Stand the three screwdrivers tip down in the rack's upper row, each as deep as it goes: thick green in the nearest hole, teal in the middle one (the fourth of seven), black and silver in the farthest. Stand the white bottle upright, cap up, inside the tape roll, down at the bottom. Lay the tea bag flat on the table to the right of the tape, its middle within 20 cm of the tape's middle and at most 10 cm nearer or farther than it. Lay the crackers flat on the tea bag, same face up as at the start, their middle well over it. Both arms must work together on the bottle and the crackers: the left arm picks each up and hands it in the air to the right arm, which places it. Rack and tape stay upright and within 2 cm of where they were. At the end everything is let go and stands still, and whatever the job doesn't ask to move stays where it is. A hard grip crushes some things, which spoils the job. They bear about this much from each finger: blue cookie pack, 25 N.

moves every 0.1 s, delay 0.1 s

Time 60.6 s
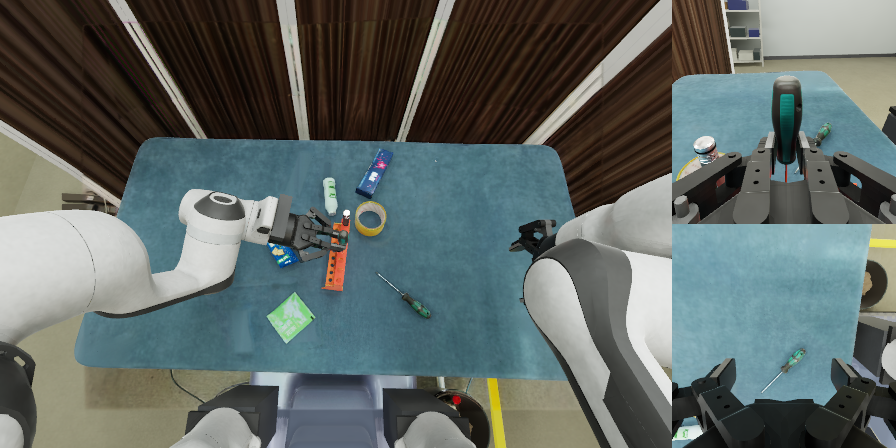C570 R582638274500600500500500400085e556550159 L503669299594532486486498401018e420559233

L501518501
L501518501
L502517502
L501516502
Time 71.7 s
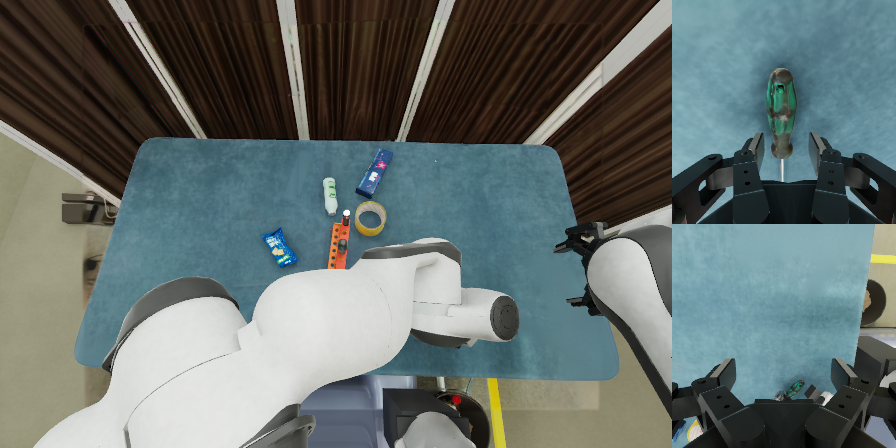C570 R604640273500600500500500400085e558548166 L548707270479596518434499425041e470574237

L504507501499500498460
L503504501499500499460
L503500502500500499463
L502499501500500500472
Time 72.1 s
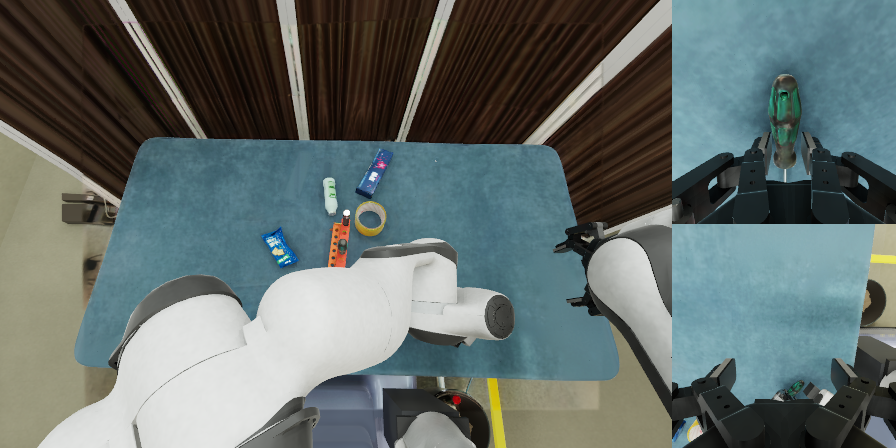C570 R604640273500600500500500400085e558548166 L549710270480597517434500425024e471575238

L501500500500500500481
L501500500500500500481
L501500500500500500481
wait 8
L500496500
L500493500
L500483500
L499474500
L497459499499499499490
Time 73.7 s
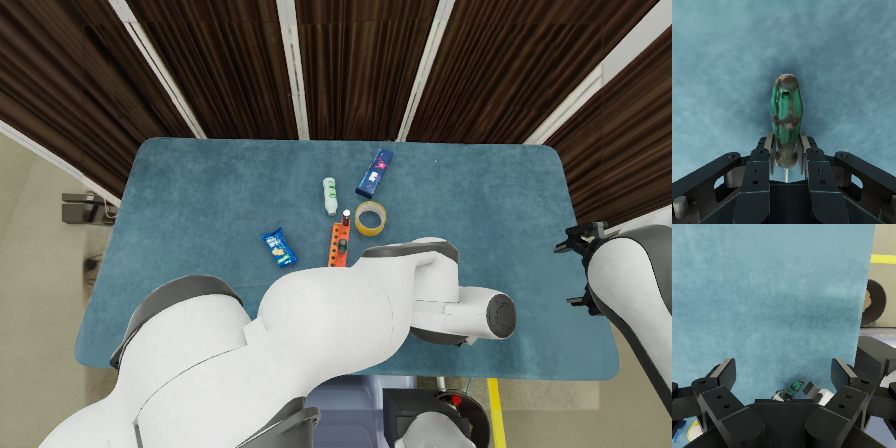C570 R604640273500600500500500400085e558548166 L550709271481597517434501425020e471574238

L494446498499499498490
L488437498498498494490
L482434498497497491490
L475438496496496485490
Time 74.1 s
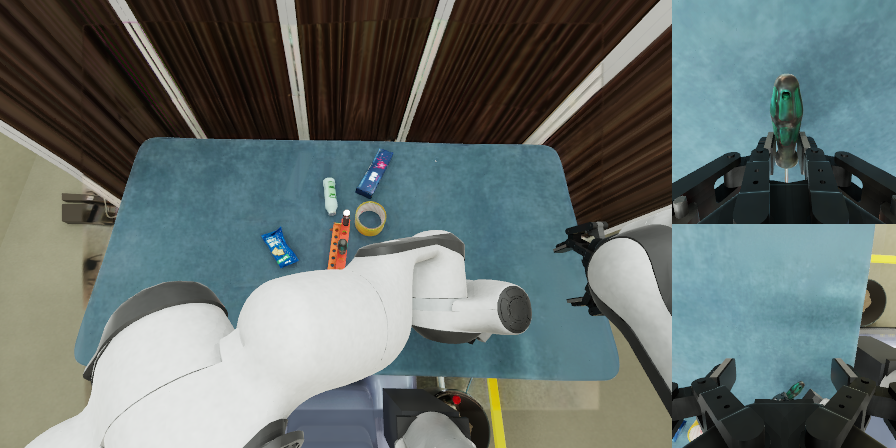C570 R604640274500600500500500400085e558548166 L554697272487598516437504423020e467569235

L471443496496496481490
L466450495496495478490
L462454495496494478490
L459457495496494478490
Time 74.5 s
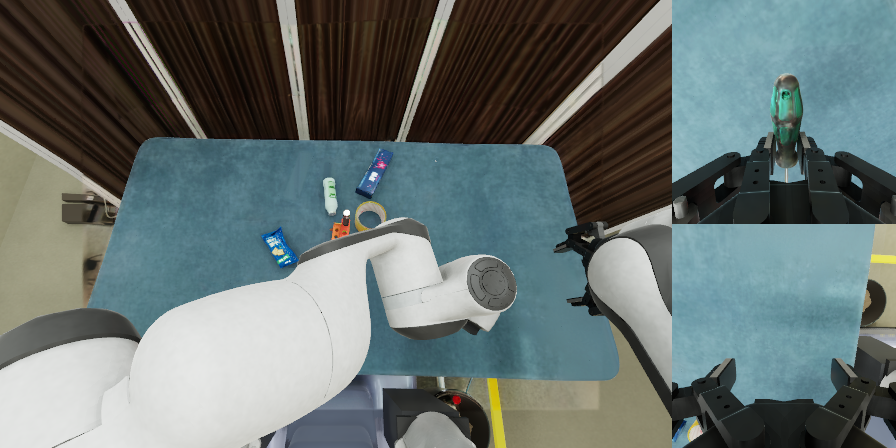C570 R604640274500600500500500400085e558548166 L553681273508599509444512418020e455559227

L458461495497494480490
L462474496500496487490
L461480497501497490490
L467487496502498493490
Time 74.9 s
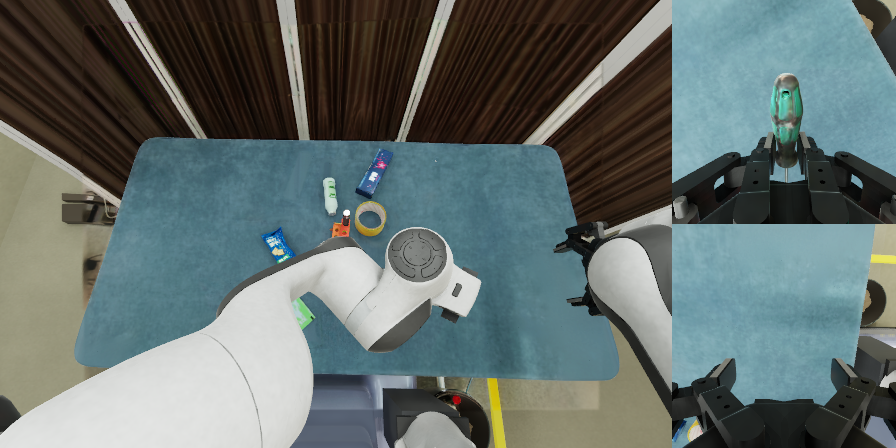C570 R604640274500600500500500400085e558548166 L547669273530595502453516413020e447551214

L467484498500497490490
L470488499501497492490
L465484500499496489490
L460480499497496486490
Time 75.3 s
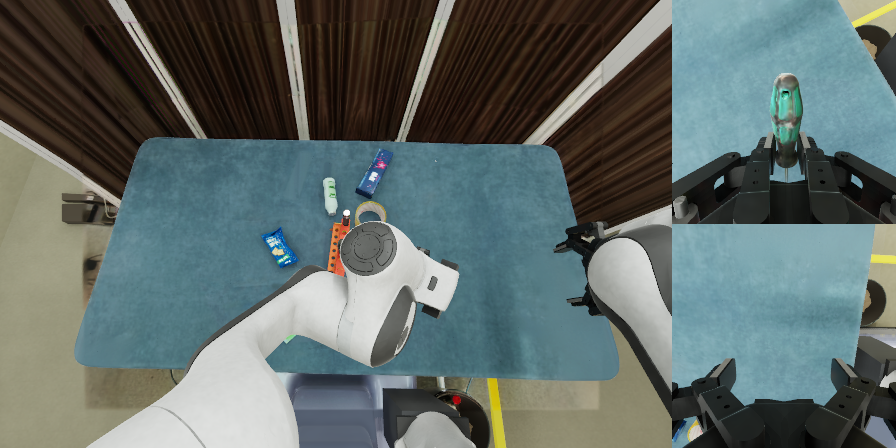C570 R604640274500600500500500400085e558548166 L543663274543590501460520411020e446548202

L454476500494496483490
L452474500494495480490
L452474499493495479490
L453475498493496478490
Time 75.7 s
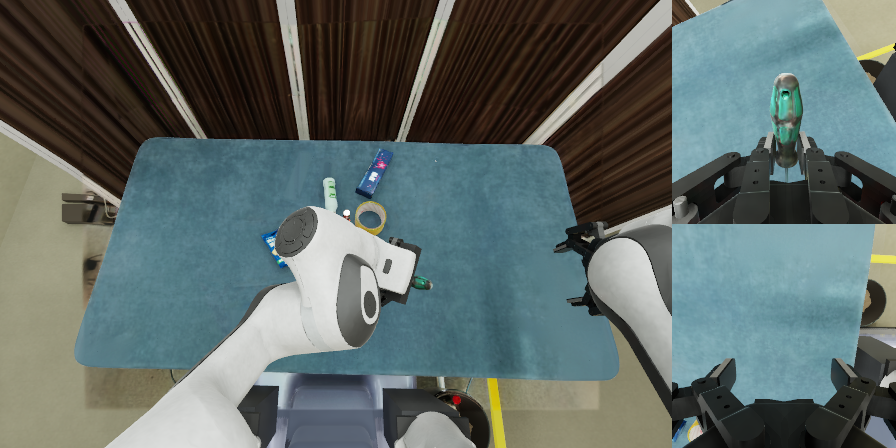C570 R604640274500600500500500400085e558548166 L533656277559580497469519407020e445547193

L453478497492496477490
L454479497491496477490
L454482497490496476490
L455484498490496475490
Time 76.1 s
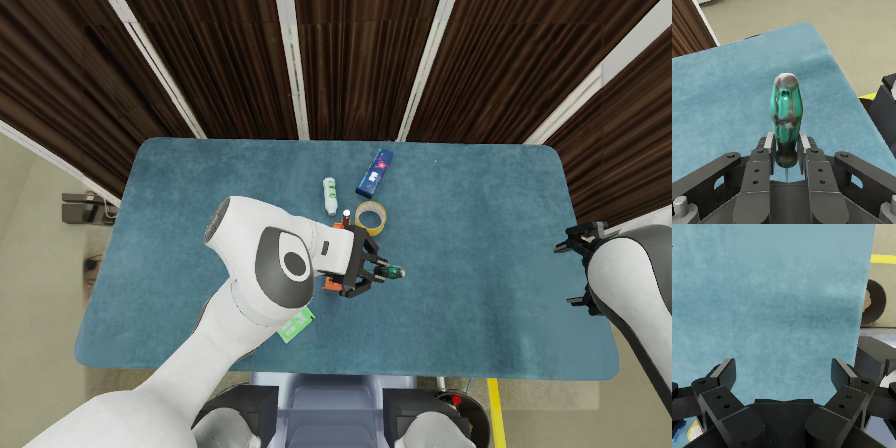C570 R604640274500600500500500400085e558548166 L520649279576565492478513403020e442546189

L455486499490497475490
L457489500490497475490
L464497501491497477490
L471505501493498479490
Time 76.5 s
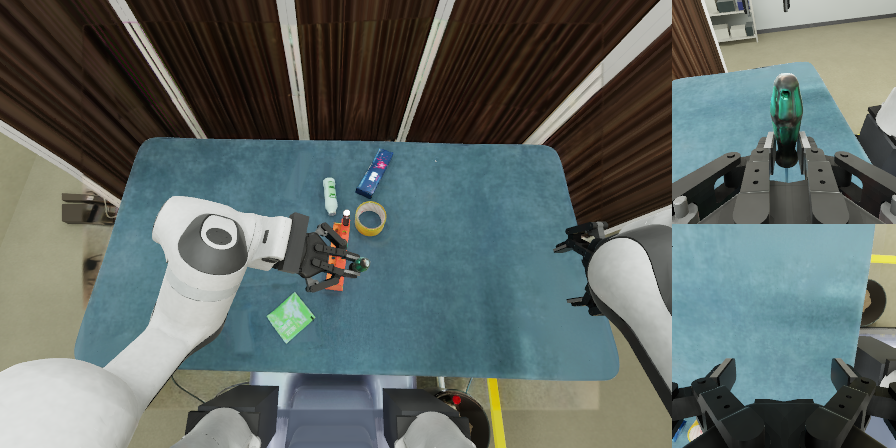C570 R604640274500600500500500400085e558548166 L507645280588546488484505401020e438546192

L483507499496499485490
L492511498498499489490
L498511498500499492490
L500509498501500493490
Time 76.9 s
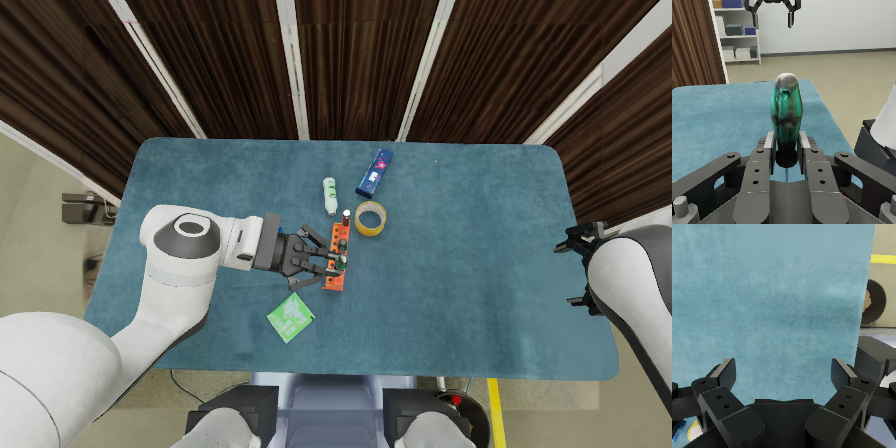C570 R604640274500600500500500400085e558548166 L500649281593535487486500401020e435546201

L500506499501499493490
L499504500502499494490
L499504501502499494490
L499504502503499495490
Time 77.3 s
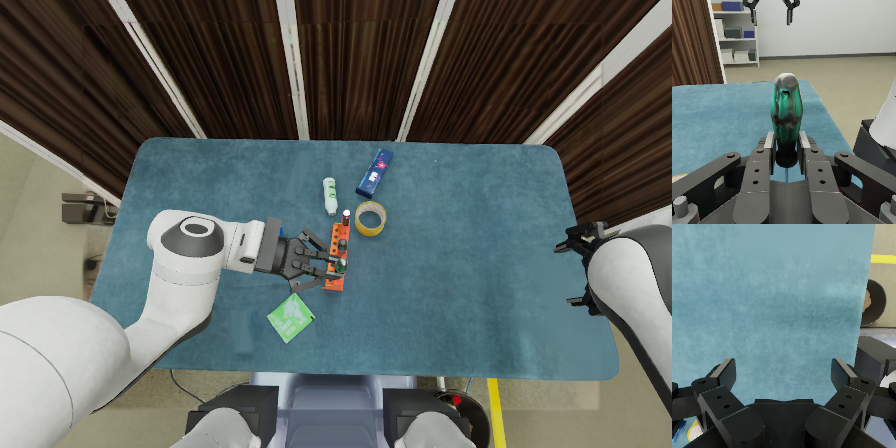C570 R604640274500600500500500400085e558548166 L501653280593533486485499401020e434547205

L500504502503499495490
L500503503503499495490
L500503503502498496490
L499501503502498496490
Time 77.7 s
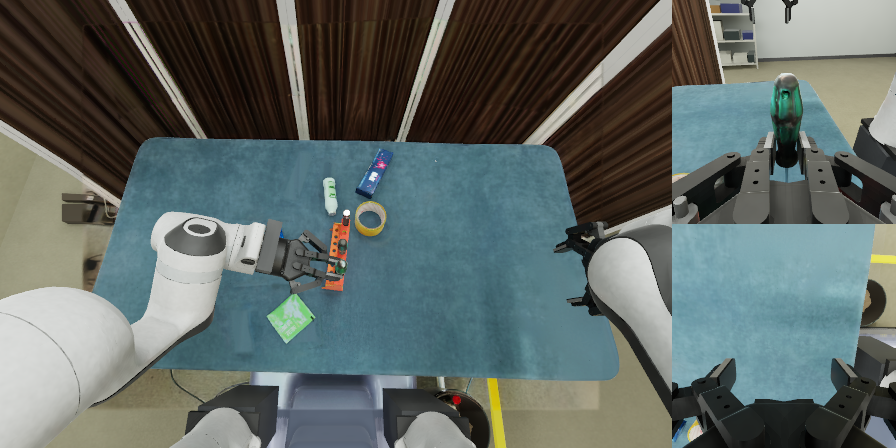C570 R604640274500600500500500400085e558548166 L501655280594532485485499401020e434547208

L499499503503498496490
L499498503503498497490
L499497503503498497490
L499497503503498497490
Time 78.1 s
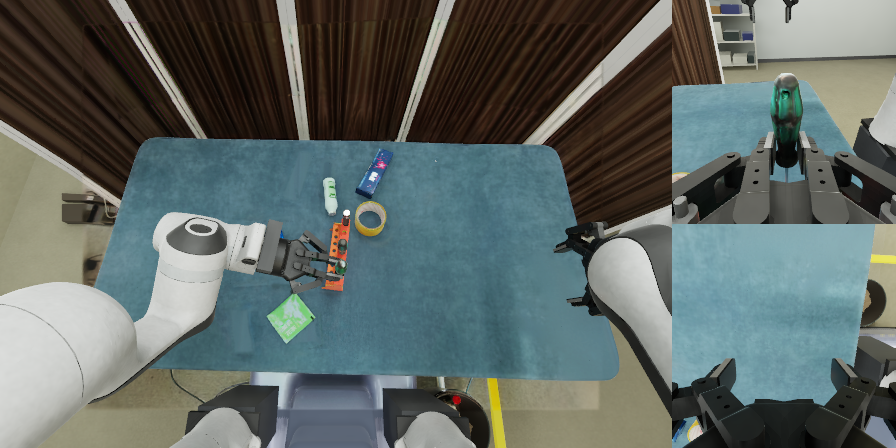C570 R604640273500600500500500400085e558548166 L501656280594532485485499401020e434548209

L499497503503498497490
L499498501502498497490
hold
L500499497
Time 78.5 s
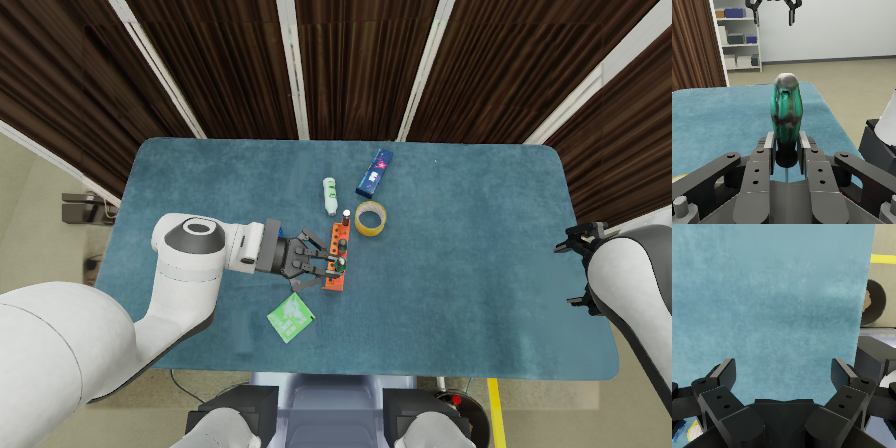C570 R604640273500600500500500400085e558548166 L500655282594530487486501401020e433548209

L500500496
L500499496
L500499496
L500499498
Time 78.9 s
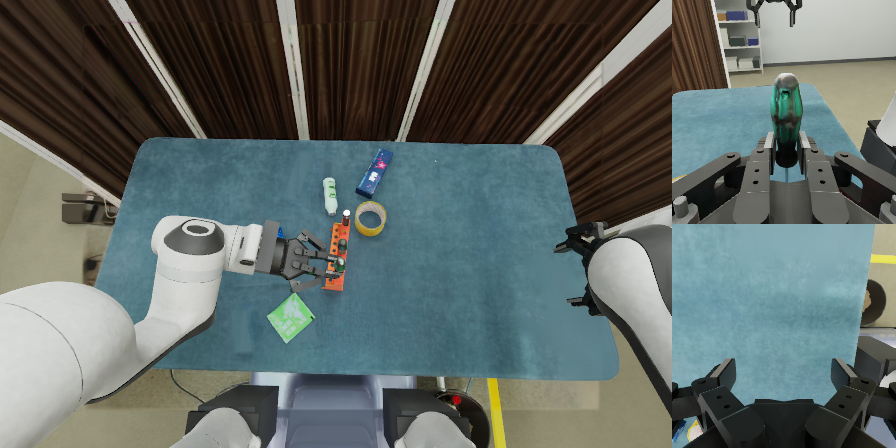C570 R604640273500600500500500400085e558548166 L500655281595529488487501401020e433548209

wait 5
L500501500
hold
L500502500
L500503500
L500504500499500501490
L500505500
L500507500
L500508501
L500510501
L500512501
